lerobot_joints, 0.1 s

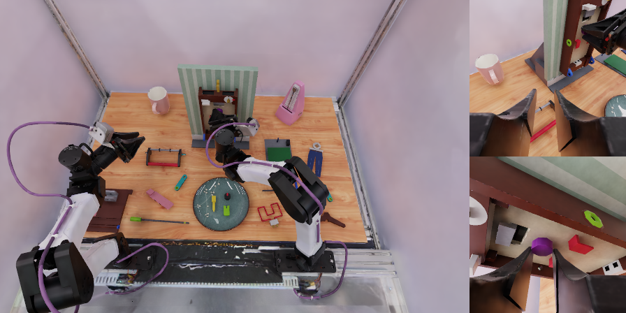R joints 44 112 65 48 45 65, 461 3 221, 100 -2 1, 0 -42 -91, 25. L joints 15 59 28 36 51 -3, 331 252 256, 80 -60 4, -60 -80 0, 24. Camera -120 -49 917, 50 -1 -86, 1 -100 2
{"right_j1.pos": 44.1, "right_j2.pos": 111.8, "right_j3.pos": 64.8, "right_j4.pos": 47.9, "right_j5.pos": 45.2, "right_j6.pos": 65.1, "right_grip.pos": 29, "left_j1.pos": 14.7, "left_j2.pos": 59.3, "left_j3.pos": 28.1, "left_j4.pos": 35.9, "left_j5.pos": 51.4, "left_j6.pos": -3.1, "left_grip.pos": 28}

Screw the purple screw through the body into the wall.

{"right_j1.pos": 43.3, "right_j2.pos": 112.4, "right_j3.pos": 62.2, "right_j4.pos": 50.2, "right_j5.pos": 43.7, "right_j6.pos": 93.6, "right_grip.pos": 0, "left_j1.pos": 14.7, "left_j2.pos": 59.3, "left_j3.pos": 28.1, "left_j4.pos": 35.9, "left_j5.pos": 51.4, "left_j6.pos": -3.1, "left_grip.pos": 28}
